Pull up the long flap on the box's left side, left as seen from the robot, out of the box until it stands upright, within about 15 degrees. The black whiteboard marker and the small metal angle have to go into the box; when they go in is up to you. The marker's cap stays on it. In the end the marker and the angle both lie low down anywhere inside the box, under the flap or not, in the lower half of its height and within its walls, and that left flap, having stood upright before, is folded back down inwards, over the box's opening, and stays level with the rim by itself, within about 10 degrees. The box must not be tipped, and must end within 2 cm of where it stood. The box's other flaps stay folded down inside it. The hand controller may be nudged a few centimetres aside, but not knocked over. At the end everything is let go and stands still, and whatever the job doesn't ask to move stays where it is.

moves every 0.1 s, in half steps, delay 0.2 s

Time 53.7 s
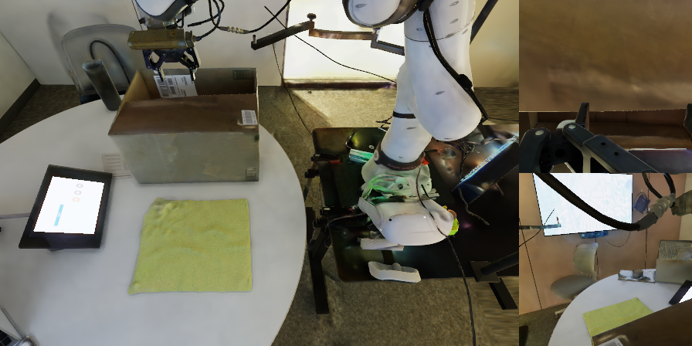C553 R439618422501600501400501497086e551537386

hold
hold
hold
hold
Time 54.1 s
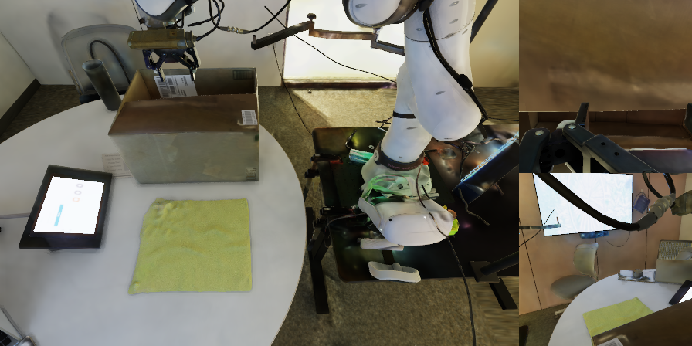C553 R439618422501600501400501497086e551537386

done
